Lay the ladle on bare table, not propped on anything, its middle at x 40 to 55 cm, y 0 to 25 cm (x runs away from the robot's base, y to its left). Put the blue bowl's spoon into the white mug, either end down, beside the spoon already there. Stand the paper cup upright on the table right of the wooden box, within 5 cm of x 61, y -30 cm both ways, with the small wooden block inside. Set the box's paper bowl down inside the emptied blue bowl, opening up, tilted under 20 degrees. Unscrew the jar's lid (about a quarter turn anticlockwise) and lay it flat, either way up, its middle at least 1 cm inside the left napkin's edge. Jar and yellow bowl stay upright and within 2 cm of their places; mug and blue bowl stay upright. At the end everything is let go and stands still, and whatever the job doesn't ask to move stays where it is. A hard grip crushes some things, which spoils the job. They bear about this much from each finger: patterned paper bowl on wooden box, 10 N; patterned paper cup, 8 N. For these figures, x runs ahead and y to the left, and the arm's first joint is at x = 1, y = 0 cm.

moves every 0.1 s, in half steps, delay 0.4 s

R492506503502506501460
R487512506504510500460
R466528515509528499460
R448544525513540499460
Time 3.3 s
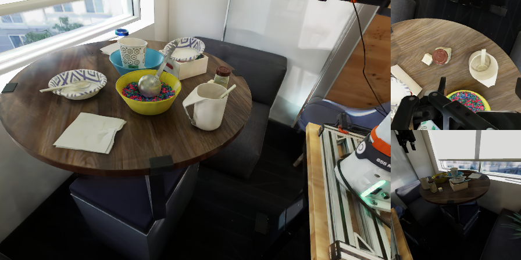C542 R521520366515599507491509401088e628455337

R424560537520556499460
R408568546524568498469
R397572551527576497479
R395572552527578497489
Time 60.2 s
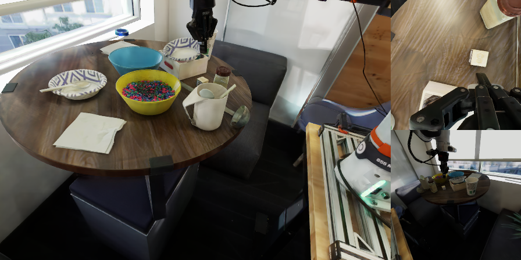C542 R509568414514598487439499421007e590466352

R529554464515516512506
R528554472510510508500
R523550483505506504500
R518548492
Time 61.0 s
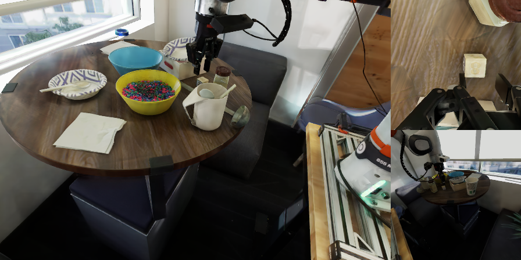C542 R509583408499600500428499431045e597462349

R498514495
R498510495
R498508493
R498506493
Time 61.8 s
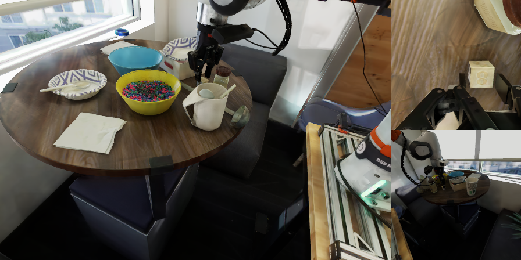C542 R511588408499600501427500432045e596462349

R501502498500500500470
R501502498500500500470
R501502498500500500470
hold
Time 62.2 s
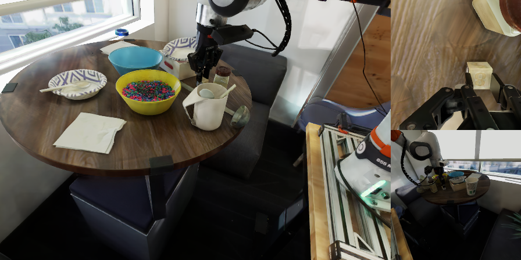C542 R510588408499600501427500432030e595462349

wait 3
R503490499
R503478499
R503456499
R503436499
R504404501
R509378504
R514370508
R516372508
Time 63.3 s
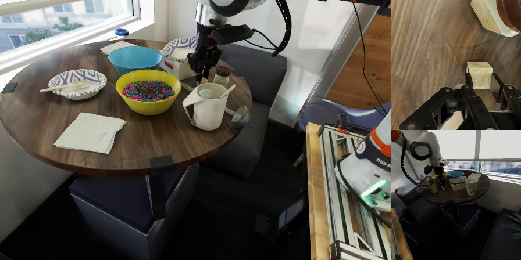C542 R510588407499600501427499431030e596462349

R520398510500502494490
R519422512503504493490
R518448513503504493490
R518466515505504491490
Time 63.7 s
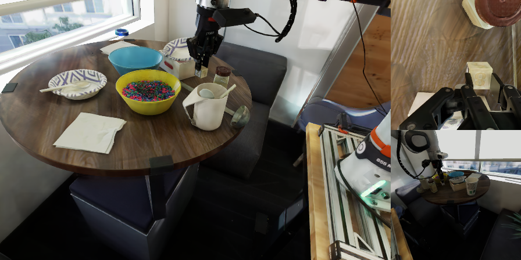C542 R508576406497600500428498431030e602460349

R518474515505504491490
R518476515505504491490
R518476515503504493490
R518476515503504493490
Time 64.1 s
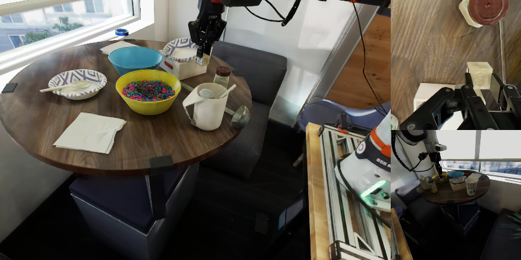C542 R508567406496600498428496430030e608458350

R514478514502504494490
R510482508
R506490502
R503496499
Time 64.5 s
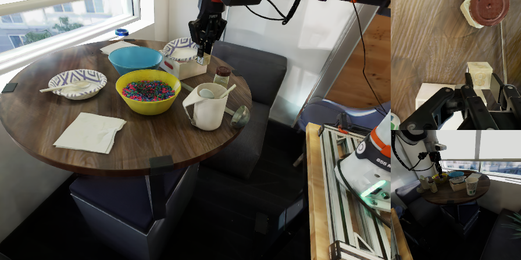C542 R509566406498600499428498431030e608458350

hold
hold
hold
hold
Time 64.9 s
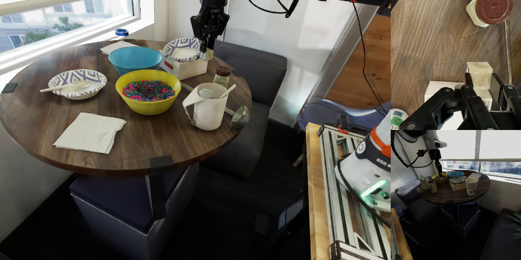C542 R511563408500600500427500432030e609458350

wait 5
R501500513
R500496528
R502484567500502500490
R501474603
R500466646500502500490
R495464671498504499490
R491468687498504499490
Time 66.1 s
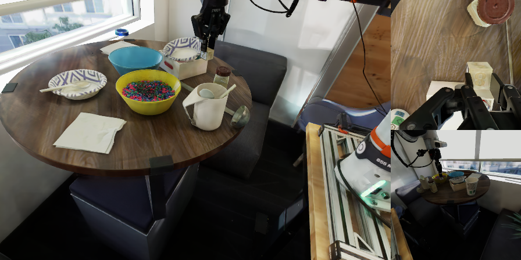C542 R511563409500600500426500433030e608458350

R485474691498504499490
R480486687
R478494682499502497490
R476502660
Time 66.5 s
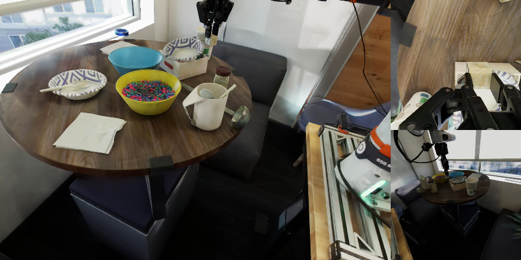C542 R515557428499600501424500436030e604460353

R474508640
R473510605499496497490
R473512577
R473512548e473544548
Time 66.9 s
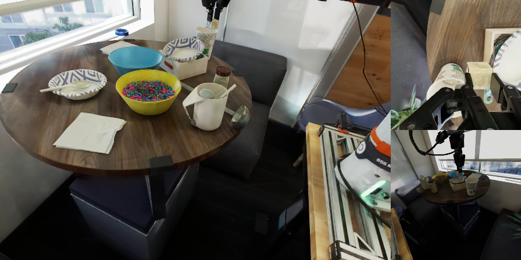C542 R516552454499600501420500439030e591467359

R474510529497494503490e486530536
R478508517496496505490
R484506513496496505490
R488506510496496505490
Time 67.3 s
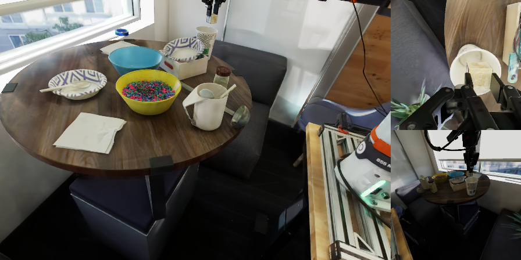C542 R516552468502600502420503440030e582476367

R488508510496496505490
R490508509
R493508508
R494504504
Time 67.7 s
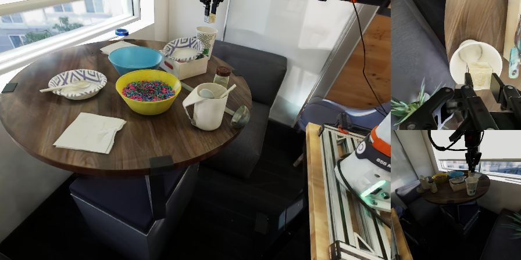C542 R514552470502600502420502440030e581478370

R496502500
R497498497
R499498497
hold
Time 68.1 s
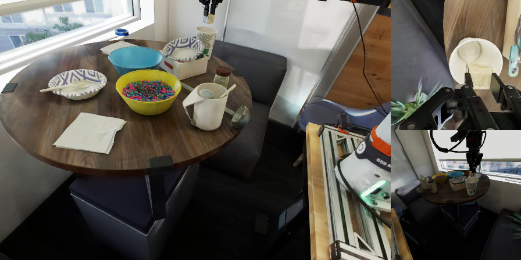C542 R514553471500600500421500439030e581479371

hold
hold
hold
hold
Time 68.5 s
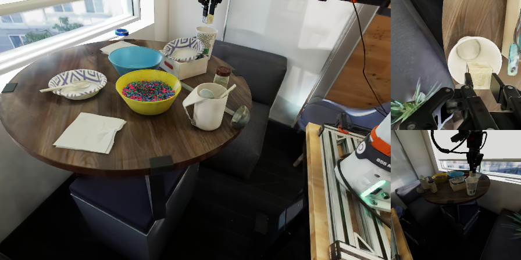C542 R513553471500600500421500438030e580480372

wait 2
R503514497
R503530497
R504556495
R501576496
R496586499
R494586500
R493576502
R495566502
R495550502
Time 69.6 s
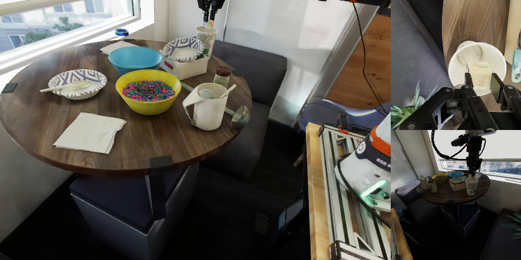C542 R514559471500600498421499439030e580480372

R495538502
R495526502
R493520502
R493516502506500502514
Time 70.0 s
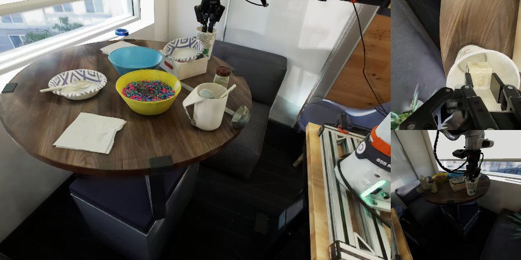C542 R514570470501600498421500439030e578482372

R493512502506500502510
R493510502506500502510
R495510502
R495510502
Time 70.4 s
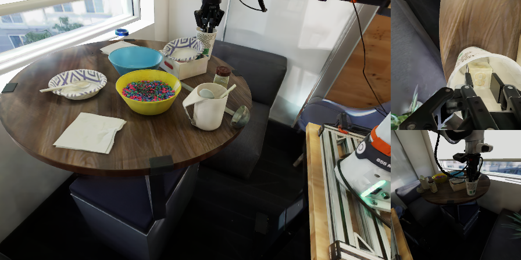C542 R514573470501600498421500439030e577483372

R497508501
R498504499
hold
hold
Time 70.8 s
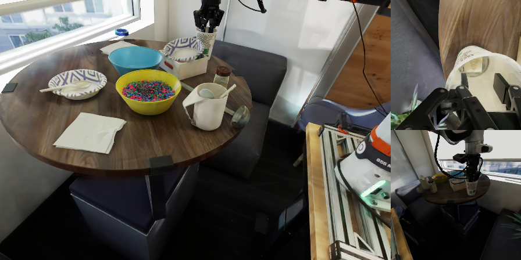C542 R514574471500600499421500439040e577483372

R503496499
R503496499
R503496499
R503496499
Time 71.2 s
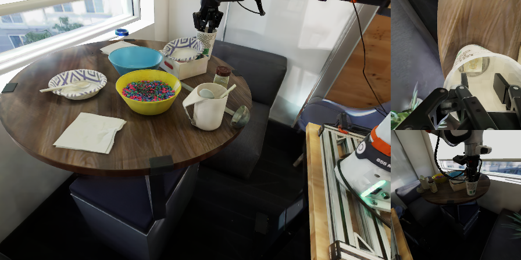C542 R513575471500600501421500439040e577483372

R503496499
R503496499
R503496499
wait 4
R501488498
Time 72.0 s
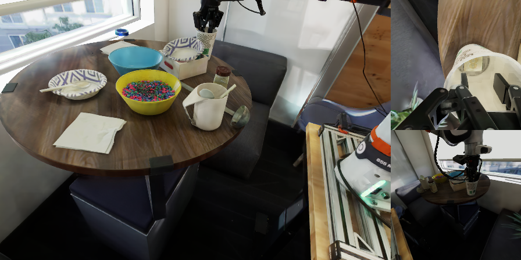C542 R513575471500600501421500439040e577482372

R501476498
R501458498
R503442499
R503422497
R503406497
R505410482494504504487
R505422470491508514487
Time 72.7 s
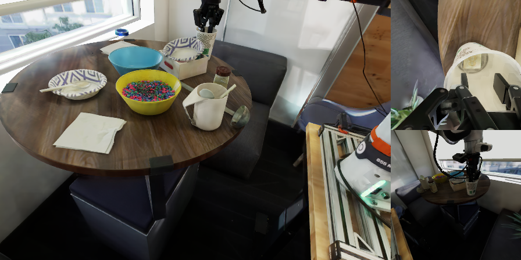C542 R513572471498600501421500439040e578481371

R506454438484514530489
R504482410476520546500
R506508389473524558500
R507522381472524562500
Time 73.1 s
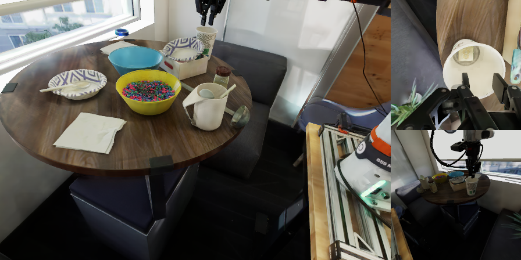C542 R513560470495600500420496440032e581477370

R507530387476518557500
R507532398481514550500
R503524424490508537500
R501516447494504526500
